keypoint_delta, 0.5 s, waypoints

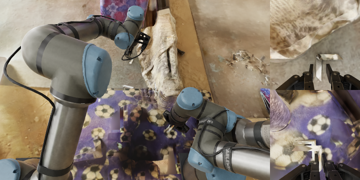R 247 817 218, 10 99 -4, 72 -10 -68, 11. L 33 844 655, -3 100 2, -34 1 -94, 33. Camera 872, 7 89 44, 100 -8 0

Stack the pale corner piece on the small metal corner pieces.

R498521512507498491492500506 L501509501503500510497499495
